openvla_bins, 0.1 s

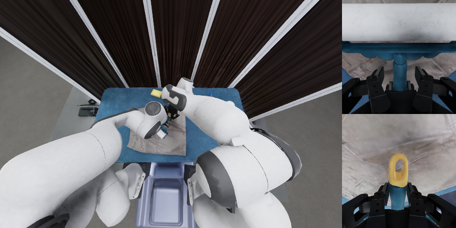R -21 29 782, -36 69 63, 77 60 -22, 29. L -55 59 745, 7 25 97, -75 -62 22, 53. Camera 874, 1 -35 -94

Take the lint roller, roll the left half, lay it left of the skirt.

128 128 128 128 128 128 0 128 129 130 128 128 128 159
